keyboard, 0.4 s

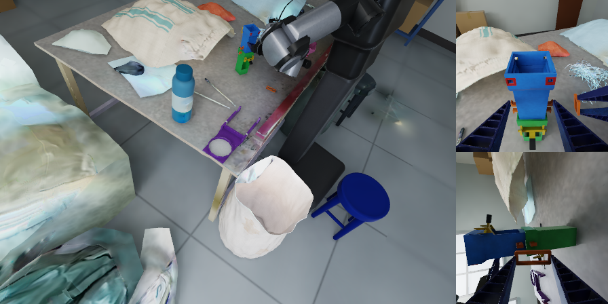R 309 723 1212, -92 28 -29, 24 96 16, 53. L 240 665 1125, -50 26 83, 86 0 52, 64. Camera 868, 14 81 57, 99 -17 0

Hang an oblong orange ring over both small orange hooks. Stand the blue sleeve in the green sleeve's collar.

R> x41 L> d4 r2 s8
